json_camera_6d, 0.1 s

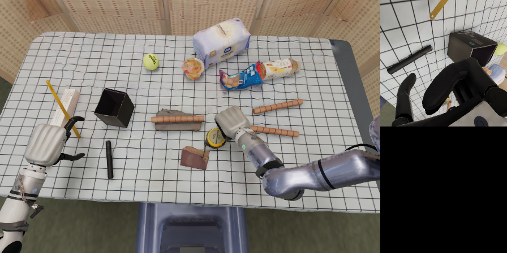R 113 20 705, -23 43 87, -37 -87 33, 0, tips -4 97 105, -19 102 136, -22 77 84, -37 81 73, -51 82 59. L -338 35 625, 47 -9 88, 7 -99 -13, 101, tips 0 63 143, 11 156 147, 16 79 82, 31 83 70, 47 86 60. Camera 739, -1 -36 -93
{"right": {"position": [0.113, 0.020, 0.705], "rotation": [-0.900, 0.252, -0.357, -0.373, -0.868, 0.328], "gripper": 0.000, "thumb": [-0.004, 0.097, 0.105], "index": [-0.019, 0.102, 0.136], "middle": [-0.022, 0.077, 0.084], "ring": [-0.037, 0.081, 0.073], "little": [-0.051, 0.082, 0.059]}, "left": {"position": [-0.338, 0.035, 0.625], "rotation": [-0.879, -0.122, 0.461, 0.068, -0.989, -0.133], "gripper": 0.101, "thumb": [0.000, 0.063, 0.143], "index": [0.011, 0.156, 0.147], "middle": [0.016, 0.079, 0.082], "ring": [0.031, 0.083, 0.070], "little": [0.047, 0.086, 0.060]}}

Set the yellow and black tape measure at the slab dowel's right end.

{"right": {"position": [0.111, 0.020, 0.705], "rotation": [-0.887, 0.279, -0.368, -0.403, -0.856, 0.324], "gripper": 0.040, "thumb": [-0.006, 0.095, 0.113], "index": [-0.020, 0.110, 0.140], "middle": [-0.022, 0.077, 0.084], "ring": [-0.037, 0.081, 0.073], "little": [-0.051, 0.082, 0.059]}, "left": {"position": [-0.338, 0.035, 0.625], "rotation": [-0.879, -0.122, 0.461, 0.068, -0.989, -0.133], "gripper": 0.101, "thumb": [0.000, 0.063, 0.143], "index": [0.011, 0.156, 0.147], "middle": [0.016, 0.079, 0.082], "ring": [0.031, 0.083, 0.070], "little": [0.047, 0.086, 0.060]}}
